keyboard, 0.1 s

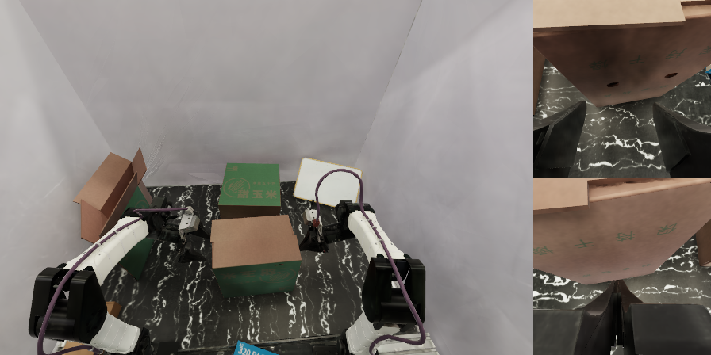R 127 697 363, -90 43 -2, -1 3 100, 0. L -197 693 359, 91 41 -2, 1 -5 -100, 76. Camera 867, 1 71 71, 100 -1 0

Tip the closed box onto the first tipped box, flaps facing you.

R> f2 k1 L> d2 r1 s3 q1
